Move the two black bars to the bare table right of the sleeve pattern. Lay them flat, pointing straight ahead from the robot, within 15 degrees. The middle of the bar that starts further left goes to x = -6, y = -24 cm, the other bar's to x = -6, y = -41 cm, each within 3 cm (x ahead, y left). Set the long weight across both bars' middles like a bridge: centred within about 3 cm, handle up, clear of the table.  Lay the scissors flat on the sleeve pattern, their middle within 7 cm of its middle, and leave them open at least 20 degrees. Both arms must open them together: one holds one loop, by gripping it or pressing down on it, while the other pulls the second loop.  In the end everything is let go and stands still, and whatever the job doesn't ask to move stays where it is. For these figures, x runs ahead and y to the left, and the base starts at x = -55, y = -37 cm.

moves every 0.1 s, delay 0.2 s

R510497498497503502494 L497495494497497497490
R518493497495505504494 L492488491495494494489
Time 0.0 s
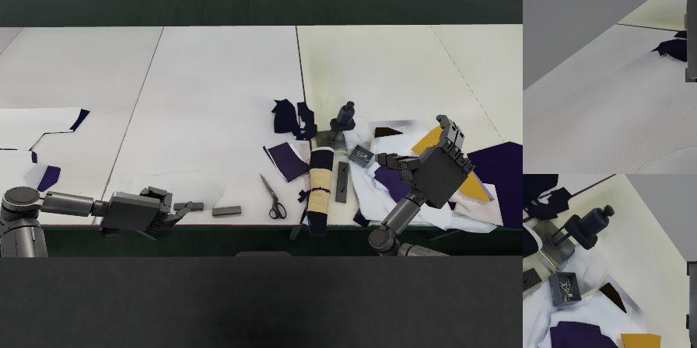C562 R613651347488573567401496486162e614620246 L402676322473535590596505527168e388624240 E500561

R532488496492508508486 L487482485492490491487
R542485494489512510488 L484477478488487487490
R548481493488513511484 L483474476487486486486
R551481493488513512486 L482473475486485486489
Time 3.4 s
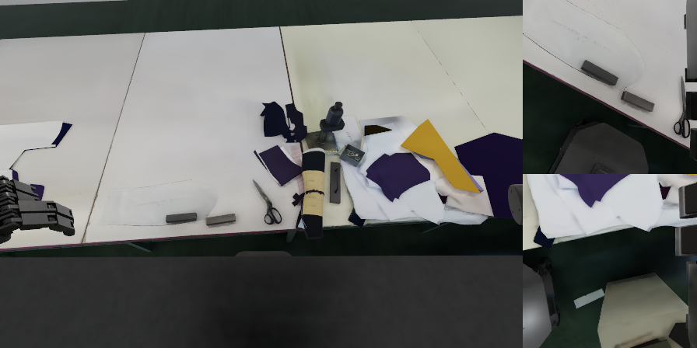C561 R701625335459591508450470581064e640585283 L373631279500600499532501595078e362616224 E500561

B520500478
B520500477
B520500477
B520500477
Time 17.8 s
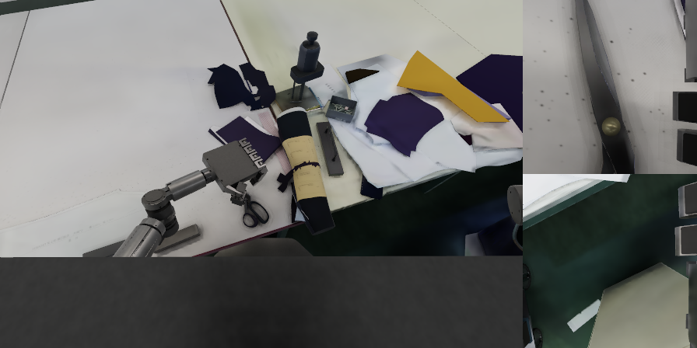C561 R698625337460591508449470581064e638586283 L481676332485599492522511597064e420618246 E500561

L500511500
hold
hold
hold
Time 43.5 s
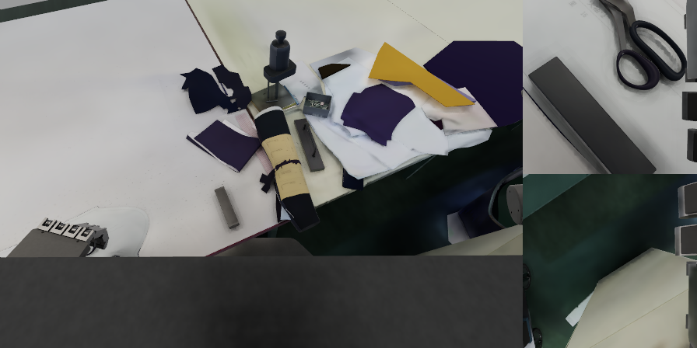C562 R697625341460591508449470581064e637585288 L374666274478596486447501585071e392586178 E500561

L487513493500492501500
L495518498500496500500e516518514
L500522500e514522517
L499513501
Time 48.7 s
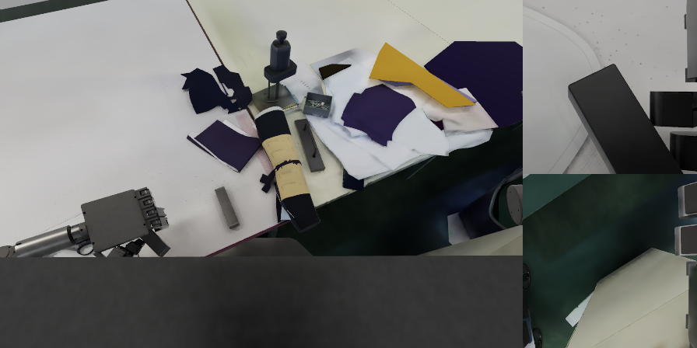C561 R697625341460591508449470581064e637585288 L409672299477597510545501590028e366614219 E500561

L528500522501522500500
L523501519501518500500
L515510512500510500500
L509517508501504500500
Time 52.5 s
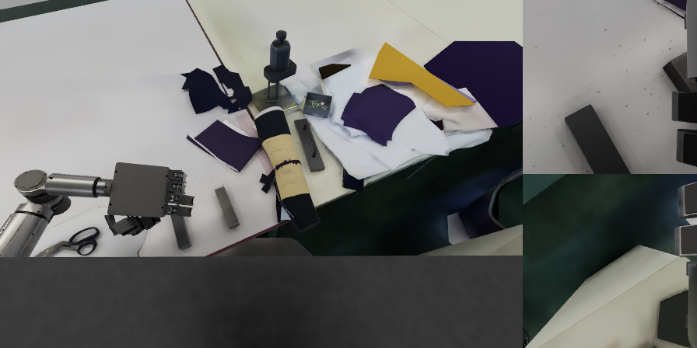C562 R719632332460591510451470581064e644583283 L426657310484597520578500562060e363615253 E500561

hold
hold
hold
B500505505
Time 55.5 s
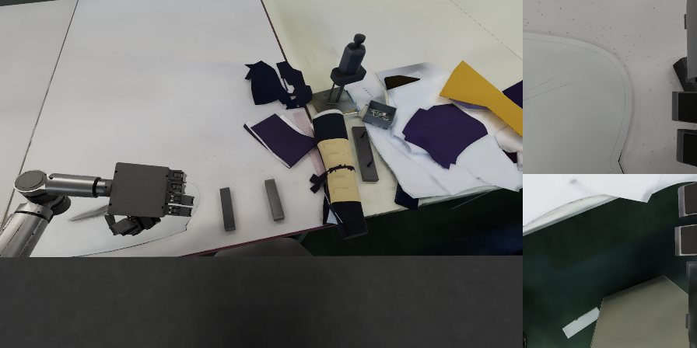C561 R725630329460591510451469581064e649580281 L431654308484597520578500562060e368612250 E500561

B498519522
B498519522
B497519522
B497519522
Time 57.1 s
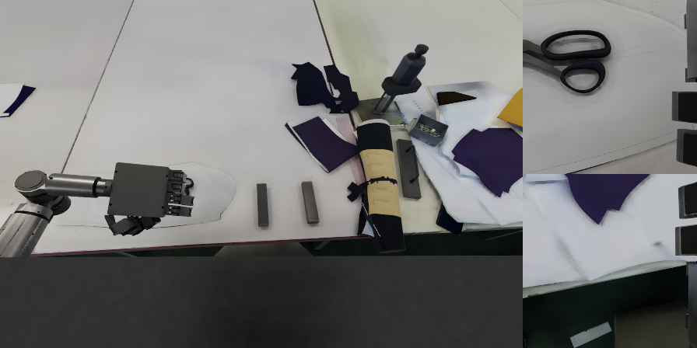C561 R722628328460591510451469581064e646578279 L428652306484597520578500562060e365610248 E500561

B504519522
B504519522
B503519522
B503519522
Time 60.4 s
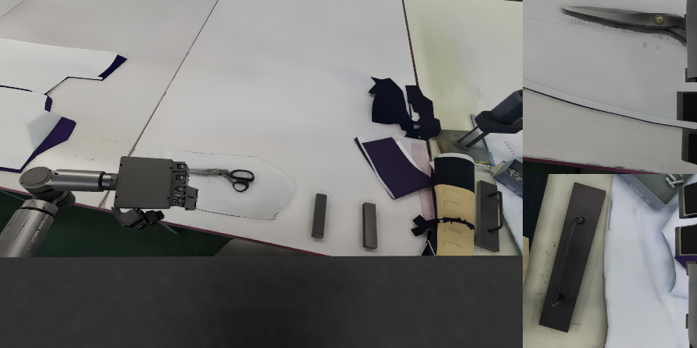C561 R720633323460591510450469581064e649585272 L435653306483598509571505570069e373611246 E500561

R457537484 L534491541483480496511
R456537484499499500494 L535491541483480496513
R457537484498499500494 L534492541483480496510
R466537488 L534492541484480496514
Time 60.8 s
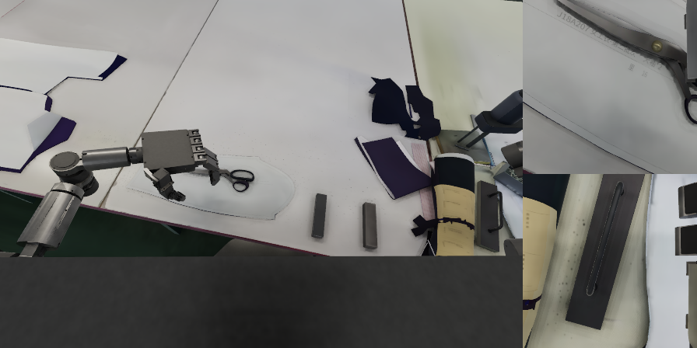C561 R703647317460591510450469581062e645599261 L449650323491597479547523585091e384612256 E500561

R475537491 L534491542484480497511
R488531494 L533492539484481497513
R497525498 L531492537485483496510
R499513499 L523493527489487497507
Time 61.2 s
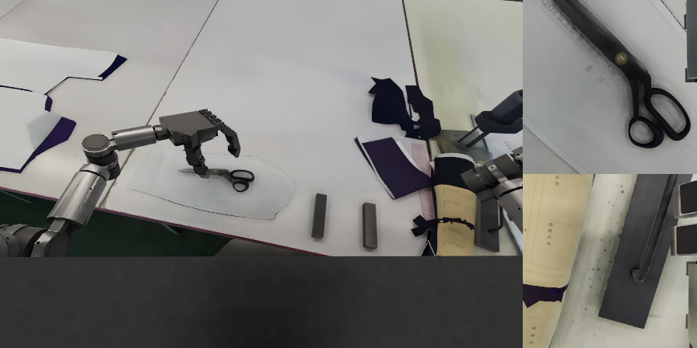C561 R691662312460591509450470581059e639606254 L463648341507588453520544587113e396608267 E500561

R499503499 L517494518492491498500
L508498509496496499500
L502499501
hold
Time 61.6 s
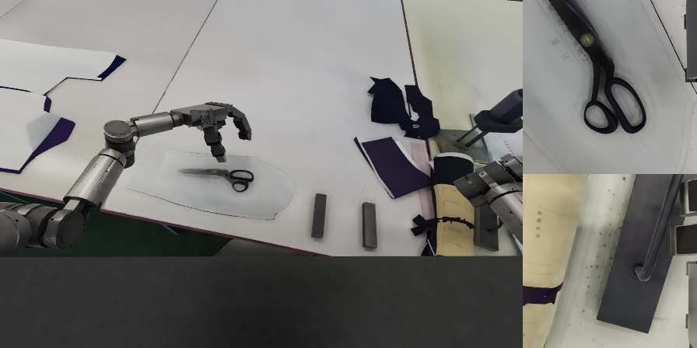C561 R690667312460591508450471581058e638607254 L471646352520579443507557582124e404602275 E500561

hold
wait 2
R502504508
R505507516501499500500
R505508515
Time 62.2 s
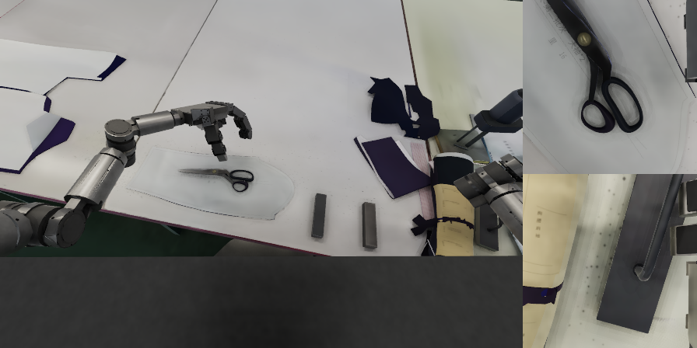C561 R690668312460591508450471581058e637607255 L472645352520580443507557582124e405602275 E500561

R504509512
R502510507
R500510502
R500506500
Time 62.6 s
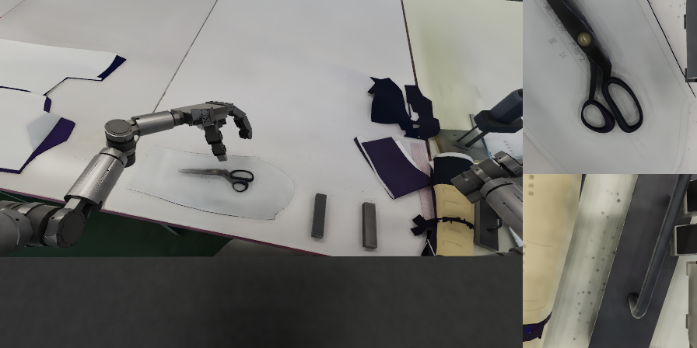C561 R692672318460591509449470581058e636605260 L472645352520580443507557582124e405602275 E500561

hold
R500504500500500500486
R499507500500500500486
R499507500500500500487
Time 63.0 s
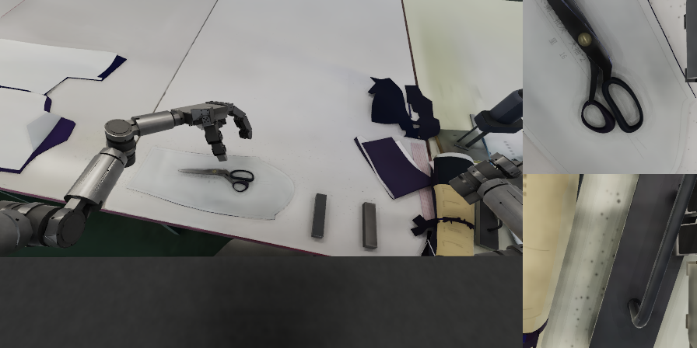C561 R692674318460591508449470581053e635605261 L472645352520580443507557582124e405602275 E500561

R500506500500500500491
R500505500500500500489
R500504500500500500491
R500503500500500500489
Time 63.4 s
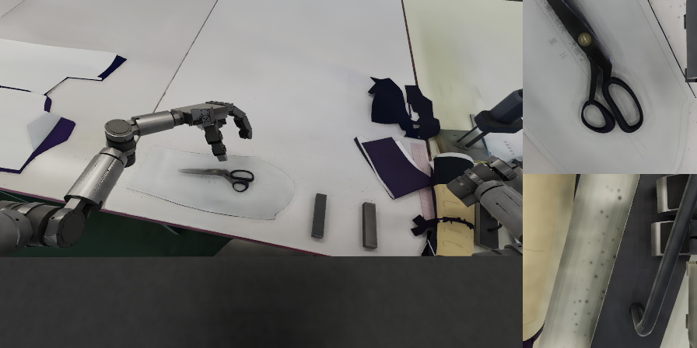C561 R692677318460591509449470581033e635605262 L472645352520580443507557582124e405602275 E500561

R500502500500500500491
R499501500500500500490
R500501500500500500492
hold
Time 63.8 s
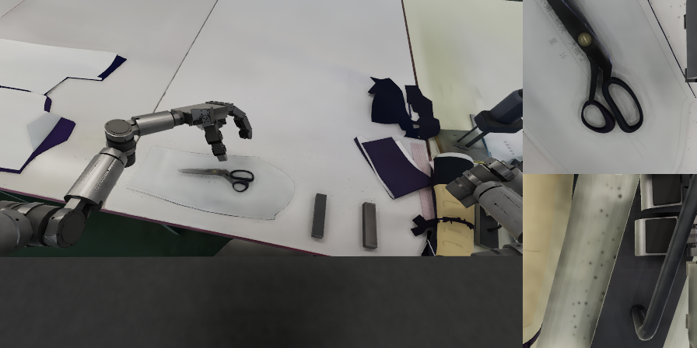C561 R692678318460591509449470581017e634605262 L472645352520580443507557582124e405602275 E500561

hold
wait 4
R500493501
R500486500
R500481500
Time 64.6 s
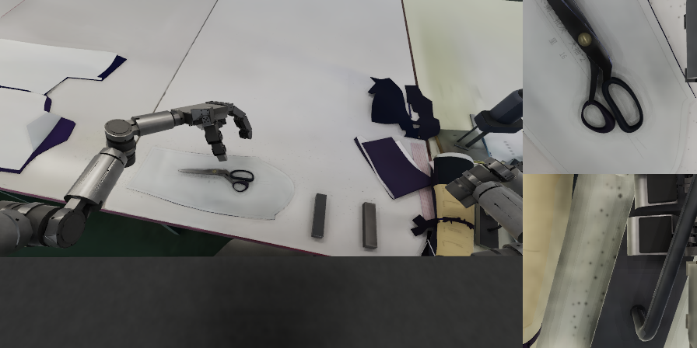C561 R692678318460591508449470581013e635605262 L472645352520580443507557582124e405602275 E500561

R500479500
R500467501
R501456501
R502452502
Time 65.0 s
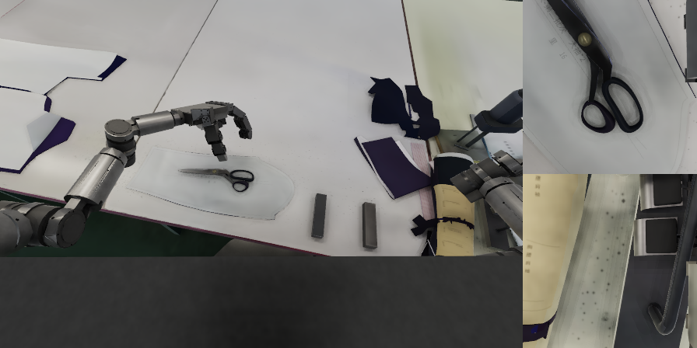C561 R691669318459591508449470581013e637605260 L472645352520580443507557582124e405602275 E500561

R501451502
R501461502
R501472502
R500486500
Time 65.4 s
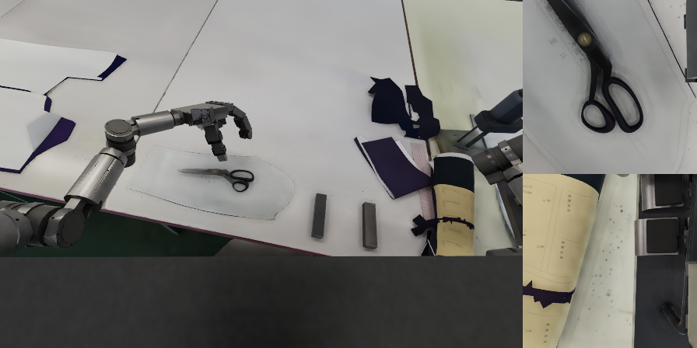C561 R691649318459591508449470581013e640603260 L472645352520580443507557582124e405602275 E500561

R500496500
hold
hold
hold
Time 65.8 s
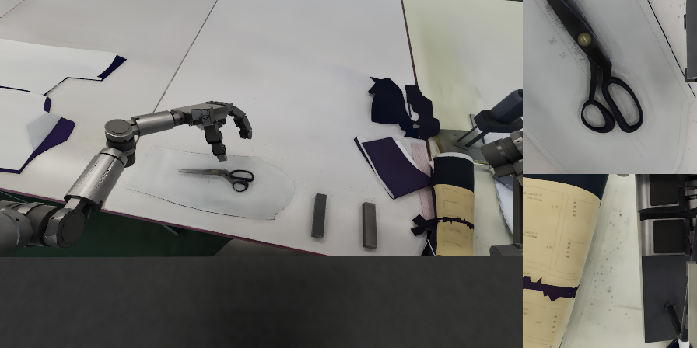C561 R691644318459591509449470581013e642601261 L472645352520580443507557582124e405602275 E500561

hold
hold
E375500
E375500
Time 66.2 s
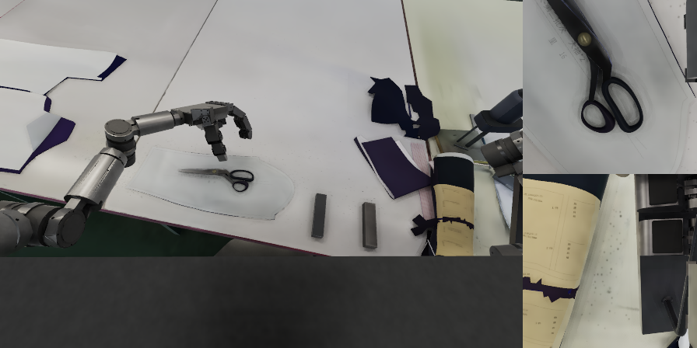C561 R691644318459591509449470581013e642601261 L472645352520580443507557582124e405602275 E497561

E422500
E480500
hold
hold
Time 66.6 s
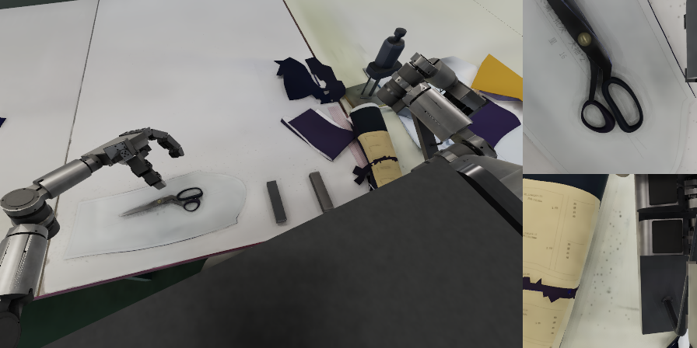C561 R637649391459591491421470553013e615606319 L423650333541580456473557577124e393607235 E475561

R501508494500501500500
R501515487500502500500
R501520482499503500500
R502521481499504500500
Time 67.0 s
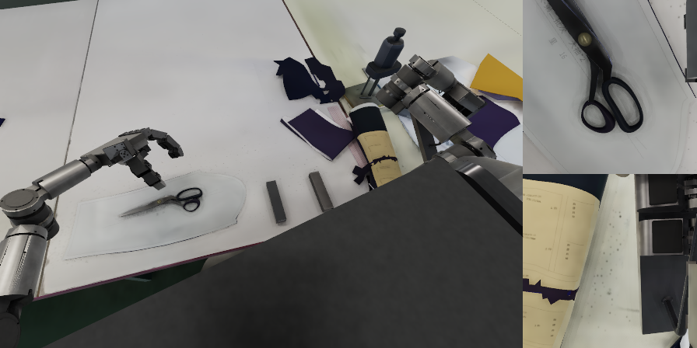C561 R637651390459591492421469553013e615607318 L422650333542580456472557577124e393607235 E475561

R502519485
R501516489500502500500
R500513495
R499512499
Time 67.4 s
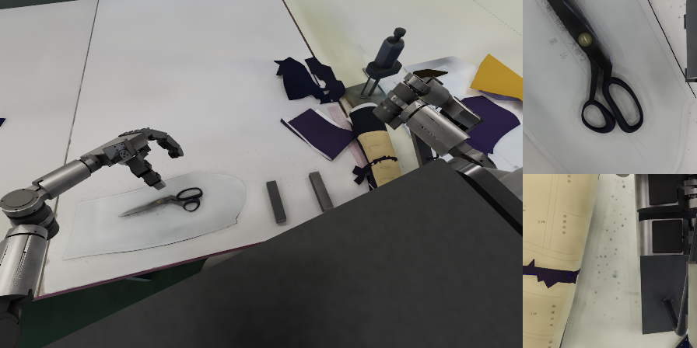C561 R638659383459591493424470557013e616611313 L422650333542580456473557577124e393607235 E475561

R498511505
R497512509500499500500
R497512510
R497512510500498500500
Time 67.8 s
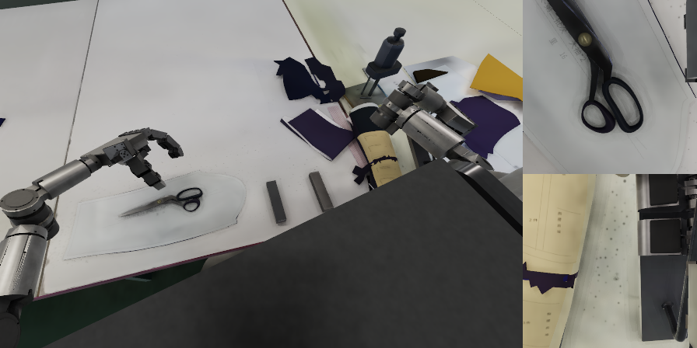C561 R638664384459591493424470558013e614612312 L422650333542580456472557577124e393607235 E475561

R496512510
R496512510
R497513509500499500500
R497513509
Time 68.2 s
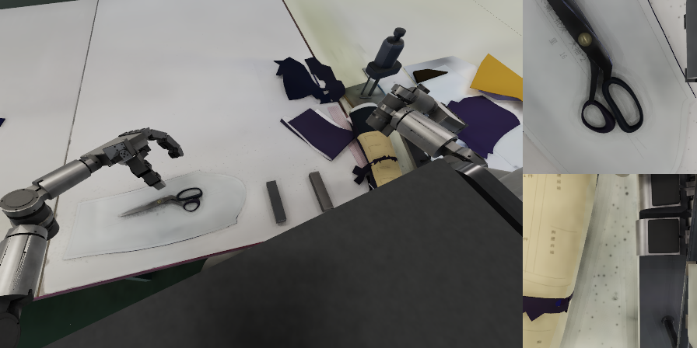C561 R636669388460591493423470556013e611611315 L422650333542580456473557577124e393607235 E475561

R498513508499498500500
R498512507
R498512506
R498512505500499500500
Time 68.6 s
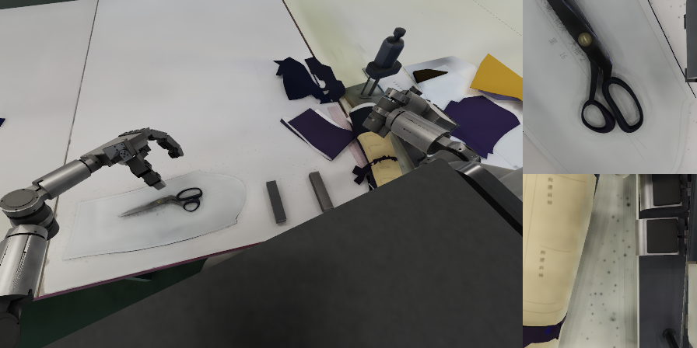C561 R635675392460591491421470554013e608610318 L422650333542580456473557577124e393607235 E475561

R499510504
R499508503
R498508503501499500500
R498508504
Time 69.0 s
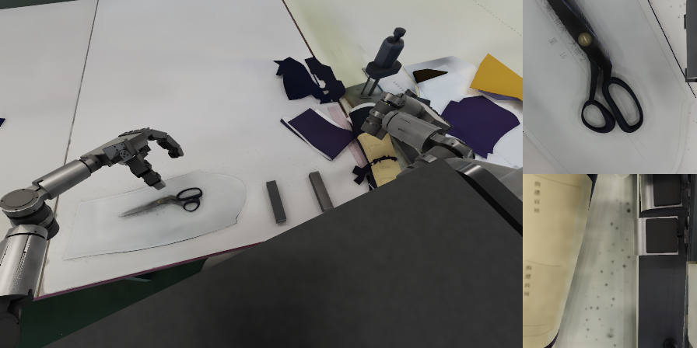C561 R635680394460591491421471554013e606609320 L422650333542580456472557577124e393607235 E475561

R499505501
hold
hold
hold
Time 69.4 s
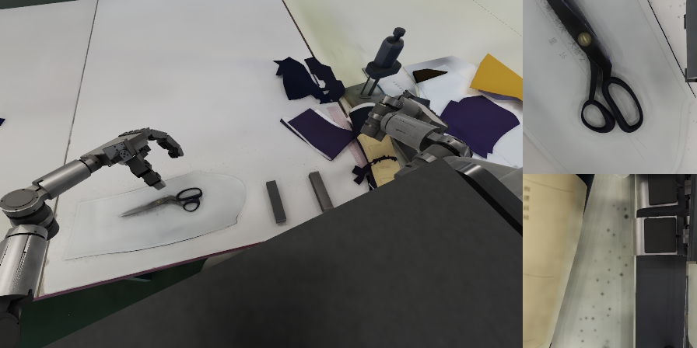C561 R635682395460591492420470553013e604608320 L422650333542580456472557577124e393607235 E475561

R500503499
R501504498
R501504497
R501504497
R503501497499500500511
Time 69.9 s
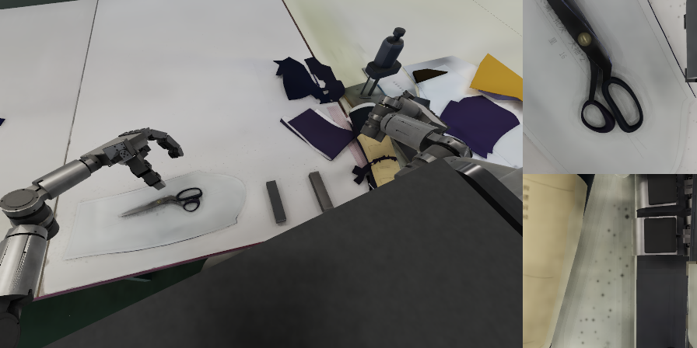C561 R635682395460591492420470553013e604608320 L422650333542580456472557577124e393607235 E475561

R503499496499500500511
R503497498500500500513
R504495499500500500510
R503494500500500500513
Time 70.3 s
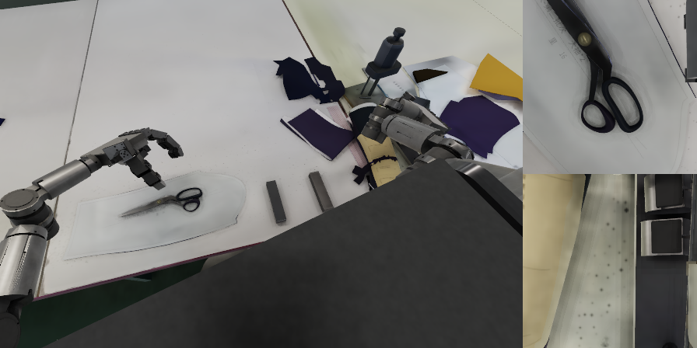C561 R636682394460591491420470552027e605609319 L422650333542580456472557577124e393607235 E475561

R502494499500500500510
R502489498500500500515
R503485497500500500512
R503486491500498500500
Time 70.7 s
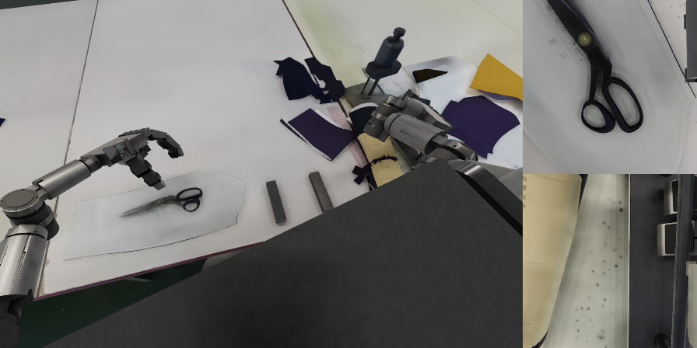C561 R637679394460591491420470552049e608609318 L422650333542580456472557577124e393607235 E475561

R503488485500496500500
R505493479500493500500
R506496475500491501500
R506498477499493500500
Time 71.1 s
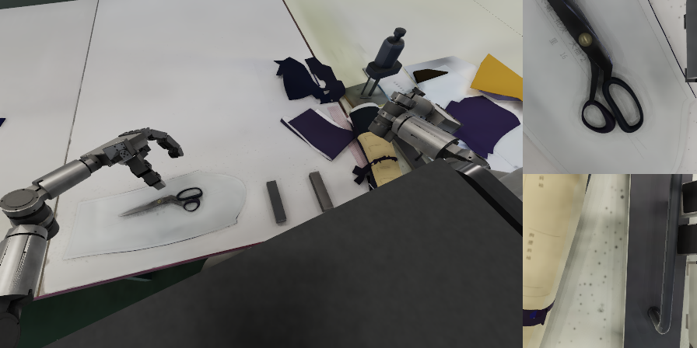C561 R638674389461591489418470548057e614612312 L422650333542580456472557577124e393607235 E475561

R505499481499495500500
R503500490
R502500497
hold
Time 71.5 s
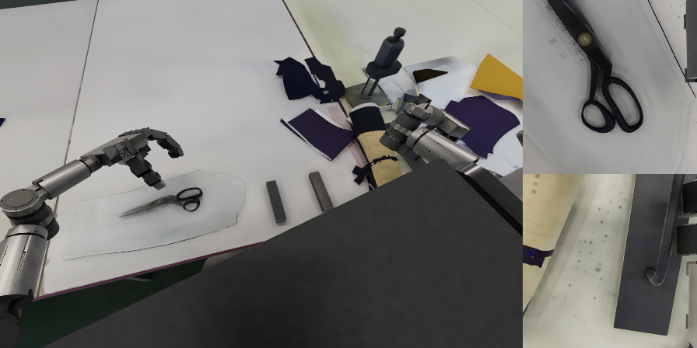C561 R640673380461591485414470541057e622614302 L422650333542580456473557577124e393607235 E475561

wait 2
R498504507
R497508515
R497509515
R497509512
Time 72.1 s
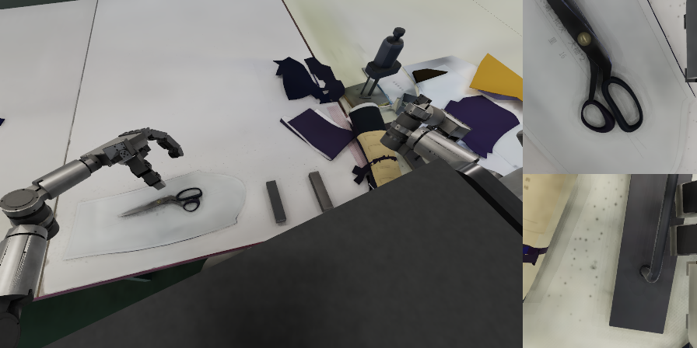C561 R640674382462591485414470541057e622614302 L422650333542580456473557577124e393607235 E475561

R499510506
R500510501
R500506499
hold
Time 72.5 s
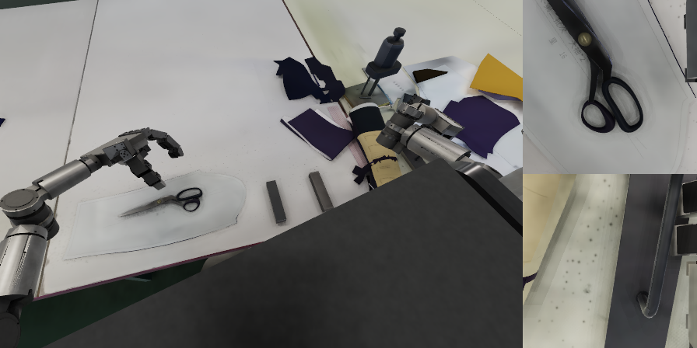C561 R640678386461591485414470541057e619613306 L422650333542580456473557577124e393607235 E475561

R500504500500500500486
R499507500500500500486
R500507500500500500487
R500506500500500500491
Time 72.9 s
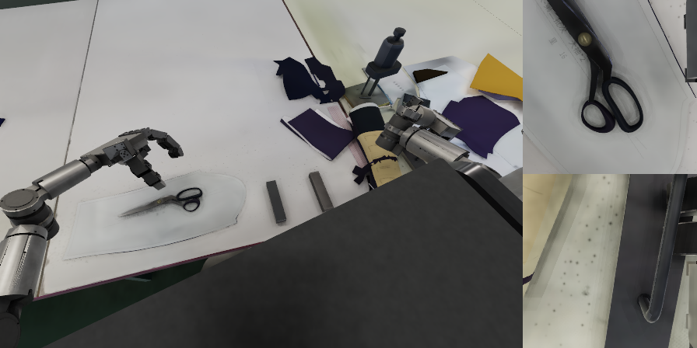C561 R640680386461591485414470541046e619613306 L422650333542580456473557577124e393607235 E475561

R500505500500500500489
R500504500500500500491
R500503500500500500489
R500502500500500500491
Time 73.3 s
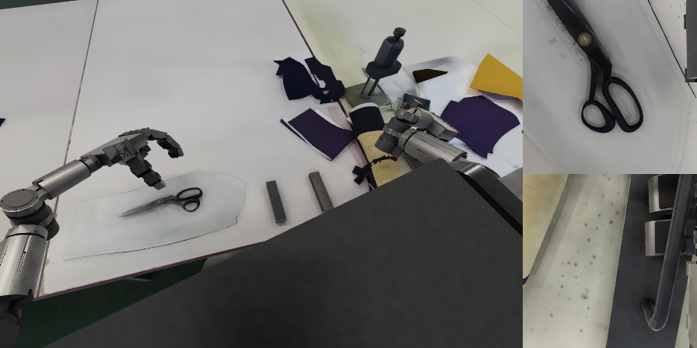C561 R639682386461591485414470541029e618614306 L422650333542580456473557577124e393607235 E475561

R500501500500500500490
R500500500500500500492
hold
hold
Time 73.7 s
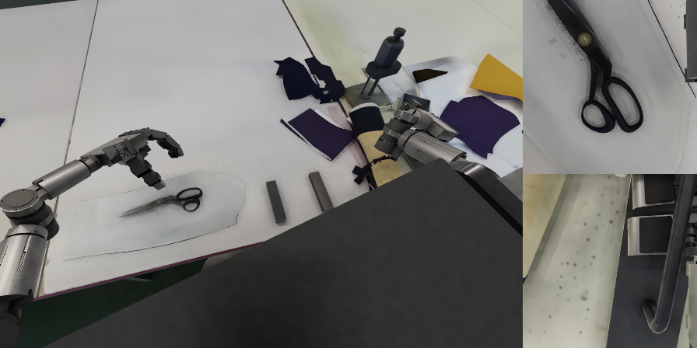C561 R639683386461591485414470541012e618614306 L422650333542580456473557577124e393607235 E475561

hold
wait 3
R500496500
R500492500
R500491500
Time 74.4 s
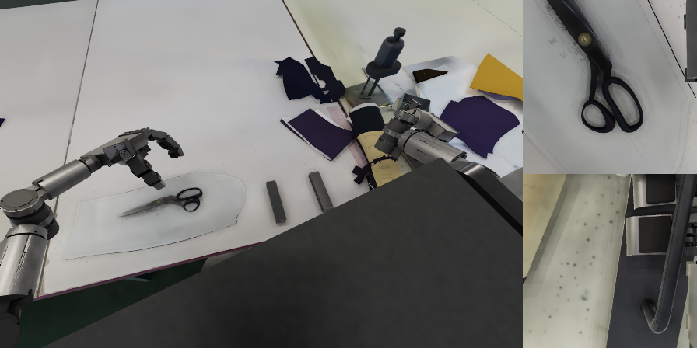C561 R639683386461591485414470541012e618614306 L422650333542580456472557577124e393607235 E475561

R500491501
R500489500
R500487501
R501482501
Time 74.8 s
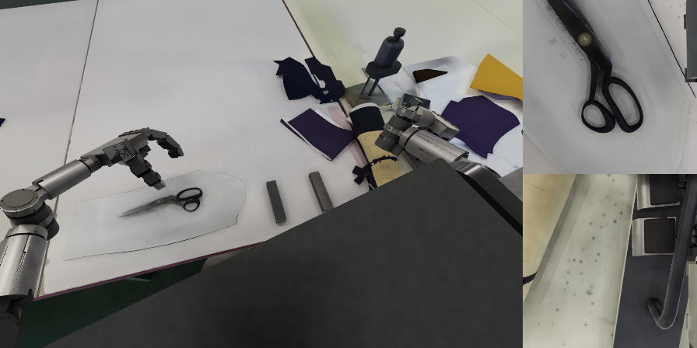C561 R639679385461591484414470541012e619613306 L422650333542580456472557577124e393607235 E475561

R501477501
R500478502
R500481501
R500490501
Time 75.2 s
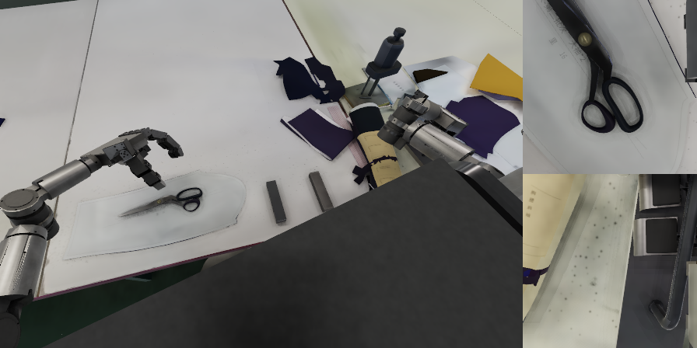C561 R639671385461591484414470541012e620613306 L422650333542580456472557577124e393607235 E475561

R500497501
hold
hold
R500488501
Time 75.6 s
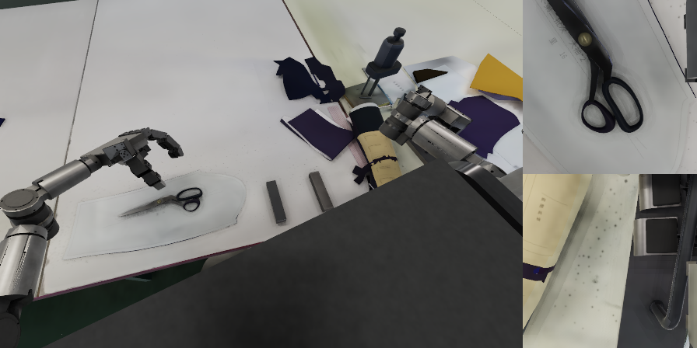C561 R639668386461591484414470540012e621612307 L422650333542580456472557577124e393607235 E475561

R500476501
R500464501
R500457501
R489464496501498500500
R478473490501495500500
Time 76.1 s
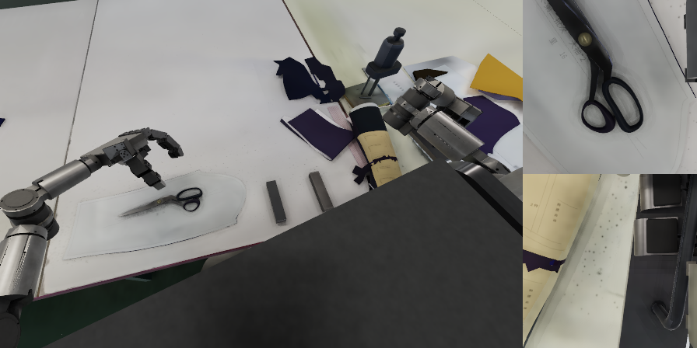C561 R639656385461591483413471541012e622611308 L422650333542580456472557577124e393607235 E475561

R467487483501492500500
R459498478501491500500
R456502475500490500500
R456502476500489500500
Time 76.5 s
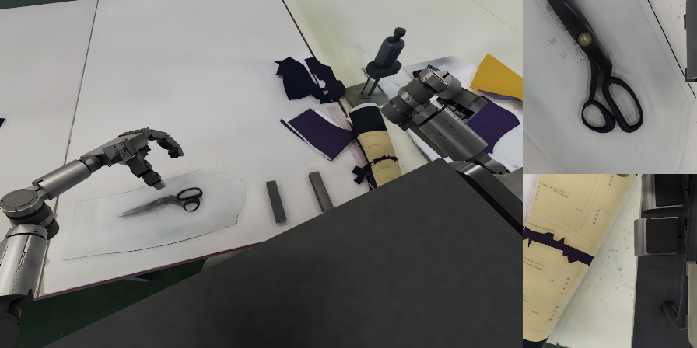C561 R628646380463591481410470533012e621612307 L422650333542580456472557577124e393607235 E475561

R456502476500490501500
R456502476500490501500
R457501476500490500500
R457501476500490500500
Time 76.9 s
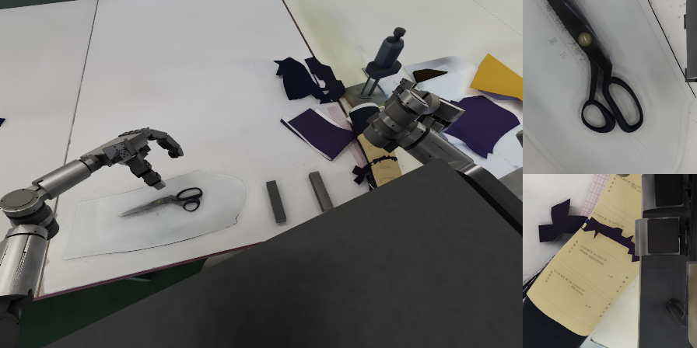C561 R609647369466591476406470518012e616616301 L422650333542580456472557577124e393607235 E475561

R456502476500490500500
R456502476500490501500
R456502475499485501500
R457502476500480500500
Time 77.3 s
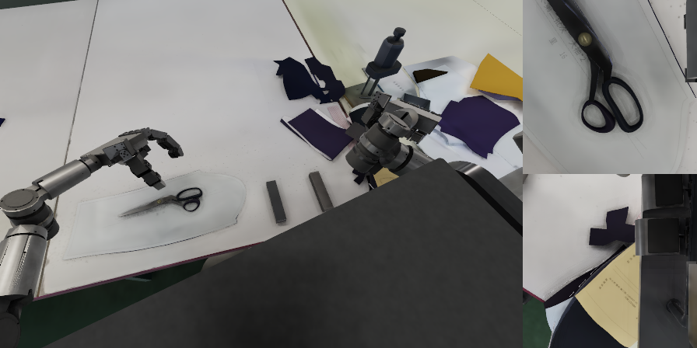C561 R590647359471591471404471504012e609619297 L422650333542580456472557577124e393607235 E475561

R458501476500478500500
R458501475500478500500
R458502476500478500500
R458502476500478500500
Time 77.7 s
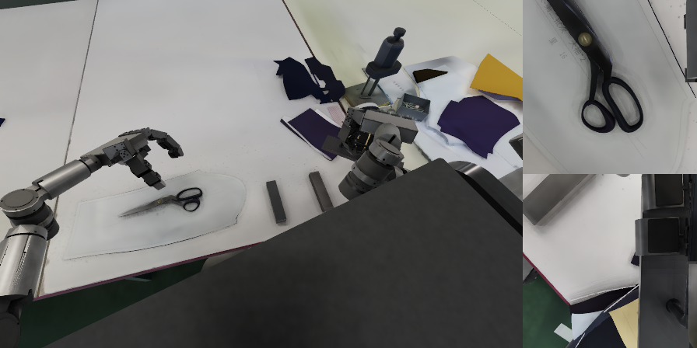C561 R572648348481591463408471476012e606620292 L422650333542580456472557577124e393607235 E475561

R459501476500478501500
R458501476500477501500
R458501476500477500500
R459501476500478500500
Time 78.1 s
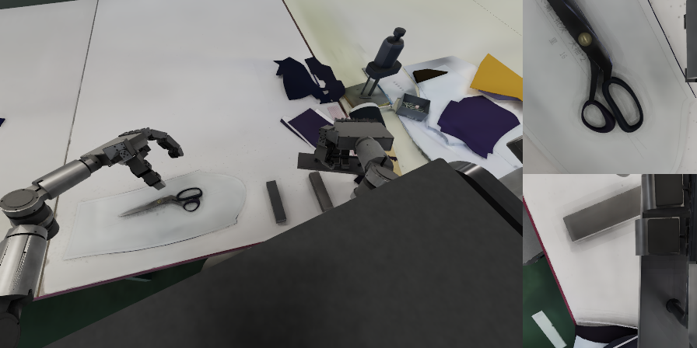C561 R553649338494591459422470445012e604621289 L422650333542580456472557577124e393607235 E475561

R464505479500479500500
R468508482500480500500
R478514487500487500500
R487520492500495500500
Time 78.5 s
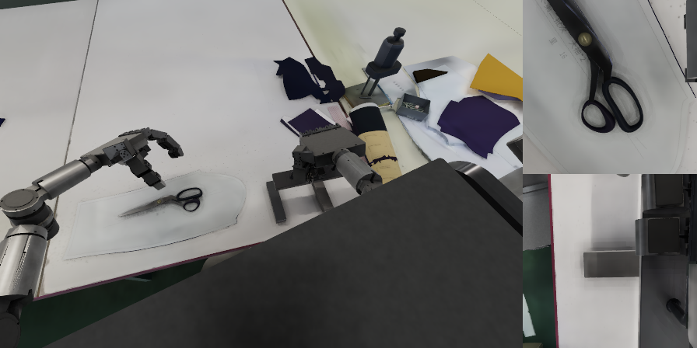C561 R535650328508591459445470422012e603621289 L422650333542580456472557577124e393607235 E475561

R494527496
R498532499
R501531500
R501529500
